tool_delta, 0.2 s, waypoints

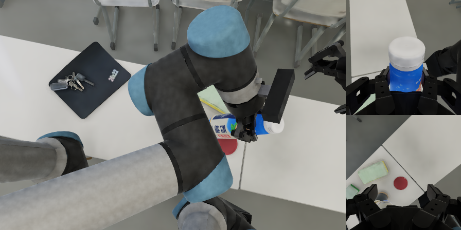R 324 424 158, 1 100 2, 58 1 -82, 85. L 199 490 99, 48 83 -29, -44 -6 -90, 47. Camera 810, 1 97 25, 100 -1 0

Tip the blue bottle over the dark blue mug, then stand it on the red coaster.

L517498499497531509460
